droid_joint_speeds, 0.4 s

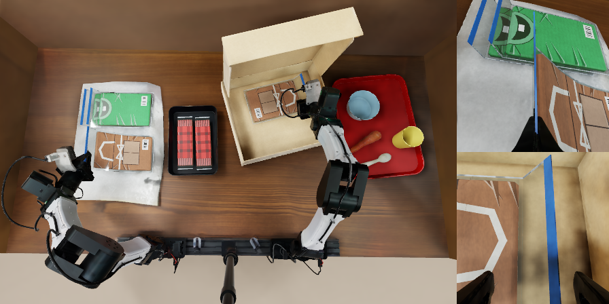R joints -8 125 83 -6 -9 -20, 549 -296 50, 66 8 -75, 23 -97 10, 58. L joints 57 95 52 -14 48 33, 312 482 128, 83 -12 -55, 3 -97 24, 1. Camera 154 0 1056, 18 0 -98, 1 -100 0

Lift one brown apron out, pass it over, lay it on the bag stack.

[0.00, 0.12, 0.09, 0.02, 0.00, 0.00, 0.39, 0.13, 0.46, 0.20, 0.04, 0.13, 0.11, 1.00]
